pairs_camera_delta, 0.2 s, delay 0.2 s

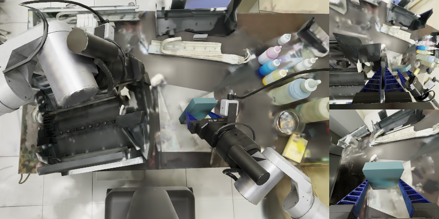R 105 9 769, -41 -54 73, 88 -2 47, 81. L -80 -87 652, 27 -9 96, 94 -20 -29, 9. Camera 846, 7 -15 -99

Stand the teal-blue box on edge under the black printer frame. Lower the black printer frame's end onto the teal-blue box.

R: position x=-2 y=-4 z=+4 rotation rx=+13.0 ry=+2.8 rz=-11.4 grip=-18 | L: position x=+2 y=+0 z=-2 rotation rx=+0.0 ry=+0.4 rz=+0.0 grip=-9
